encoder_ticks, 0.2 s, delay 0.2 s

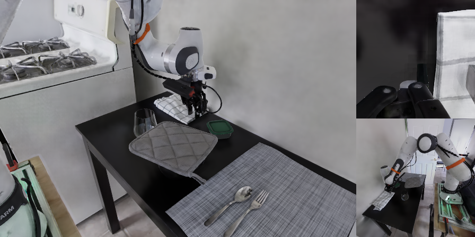R joints 9 40 1 -102 -5 149 13, 670 113 33, 10 -1 -100, 0 100 -1, 35. Camera 99 -434 509, 56 63 -54, 75 -66 1
2151,2508,2056,883,1995,3740,2193,35

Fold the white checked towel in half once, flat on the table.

2138,2530,2065,893,1997,3751,2169,34
